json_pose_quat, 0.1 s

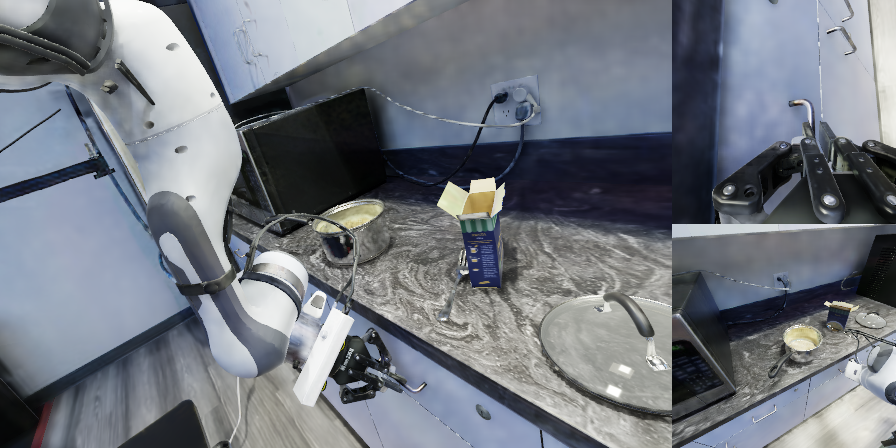R 492 -15 -124, 52 -49 -70, -79 2 -61, 13. Camera 270 -377 356, 46 81 -36, 77 -57 -30
{"arm": {"position": [0.492, -0.015, -0.124], "rotation": [0.051, -0.587, 0.711, -0.384], "gripper": 0.013}}

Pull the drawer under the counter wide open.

{"arm": {"position": [0.492, -0.018, -0.124], "rotation": [0.049, -0.585, 0.714, -0.381], "gripper": 0.000}}
